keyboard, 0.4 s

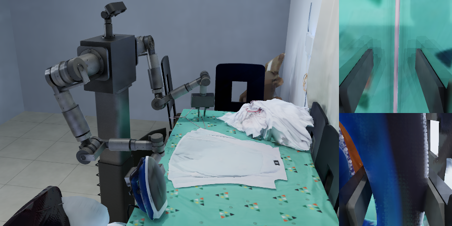R -136 784 1248, -29 8 -95, -91 29 30, 29. L 216 852 2306, -1 97 24, 100 0 7, 32. Camera 875, 0 34 94, 100 0 0

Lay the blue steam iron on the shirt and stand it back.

R> f3 x29 L> f4 w1
